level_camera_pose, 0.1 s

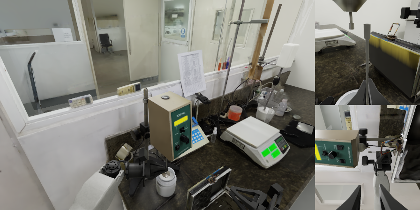R 233 459 288, -71 1 70, 1 100 -1, 23. L 32 532 432, 100 1 5, 5 2 -100, 3. Base. Camera 690, 0 48 88, 100 0 0
R558615322429501570501600499023 L508633358600501505505502400003 B500500500

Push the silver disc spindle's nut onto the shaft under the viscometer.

R558615322430499571498600499024 L508634359600501505505502400000
